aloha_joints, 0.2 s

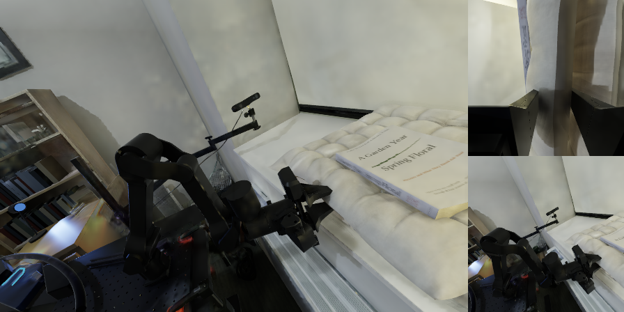R joints -13 125 37 89 -5 90, 472 -92 99, 99 -13 1, 1 0 -100, 30. Camera 322 -384 411, -1 91 -42, 91 -17 -38
[-0.228, 2.188, 0.651, 1.551, -0.093, 1.573, 0.35]

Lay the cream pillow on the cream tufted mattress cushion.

[-0.228, 2.201, 0.649, 1.532, -0.093, 1.571, 0.00]
